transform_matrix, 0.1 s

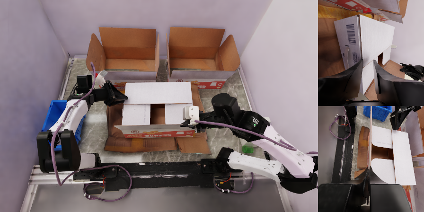R 102 -83 288, 14 87 -47, 96 0 28, 2. L 299 165 187, 44 -78 -45, -5 -52 85, 30. Camera -191 45 943, 50 -6 -86, -5 -100 4
right matrix: -0.239 0.961 0.136 0.102 0.490 -0.002 0.872 -0.083 0.839 0.275 -0.470 0.288; gripper: 0.002
left matrix: 0.896 -0.051 0.441 0.299 0.353 -0.520 -0.778 0.165 0.269 0.853 -0.448 0.187; gripper: 0.030

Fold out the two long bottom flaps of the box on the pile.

right matrix: -0.239 0.961 0.135 0.102 0.489 -0.001 0.872 -0.083 0.839 0.275 -0.470 0.288; gripper: 0.000
left matrix: 0.906 -0.032 0.422 0.295 0.346 -0.516 -0.784 0.159 0.243 0.856 -0.456 0.201
